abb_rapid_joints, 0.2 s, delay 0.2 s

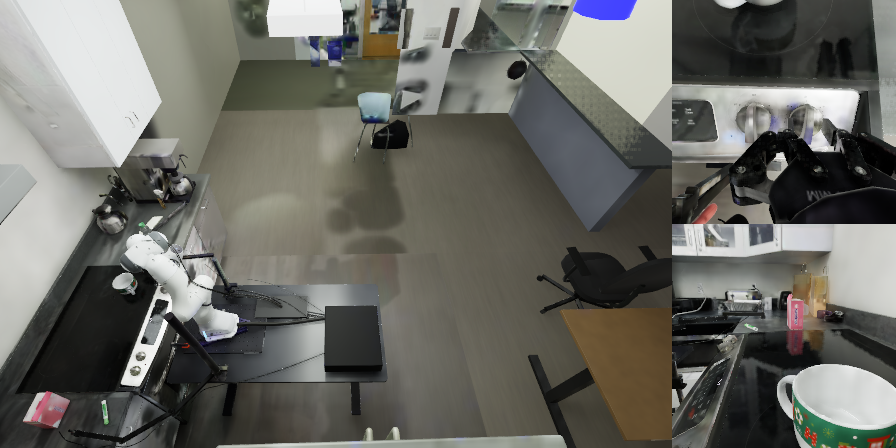R joints -22 24 -22 -138 97 154 46, 362 -342 10, 46 0 -89, 2 -100 1, 46. Camera -718 854 1877, -1 -66 -75, -100 1 0
MoveAbsJ [-21.8,24.3,-21.8,-138.2,96.8,153.9,45.8], vmax, fine, tool0;
g_MoveTo 46.2;

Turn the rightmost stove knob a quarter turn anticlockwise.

MoveAbsJ [-21.8,23.8,-21.8,-138.6,96.8,153.9,45.8], vmax, fine, tool0;
g_MoveTo 45.8;
